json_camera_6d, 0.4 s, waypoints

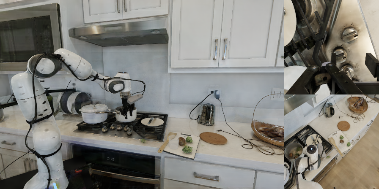R -104 169 1063, 9 93 35, -62 33 -72, 50. Camera 515, -1 -98 -18
{"arm": {"position": [-0.104, 0.169, 1.063], "rotation": [0.782, 0.154, -0.604, -0.617, 0.328, -0.716], "gripper": 0.050}}

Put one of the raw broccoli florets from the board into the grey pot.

{"arm": {"position": [-0.022, 0.144, 1.008], "rotation": [0.355, 0.319, -0.879, -0.921, 0.282, -0.269], "gripper": 0.050}}
